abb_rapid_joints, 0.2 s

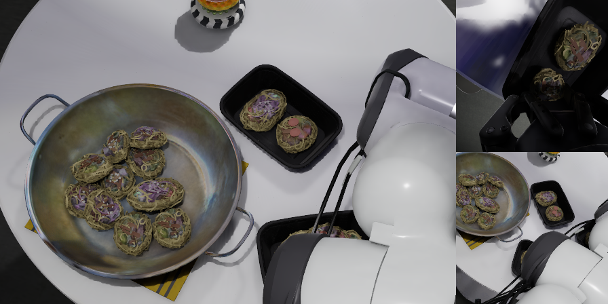R joints -41 59 -21 -74 19 130 57, 412 -620 32, -4 -3 -100, 86 -50 -1, 53. Camera 141 -13 1105, 40 -25 -88, -53 -85 0
MoveAbsJ [-40.6,59.0,-21.0,-73.8,19.3,129.6,56.8], vmax, fine, tool0;
g_MoveTo 52.5;

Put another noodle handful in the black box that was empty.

MoveAbsJ [-40.8,59.1,-20.7,-73.5,19.5,129.3,56.6], vmax, fine, tool0;
g_MoveTo 66.2;
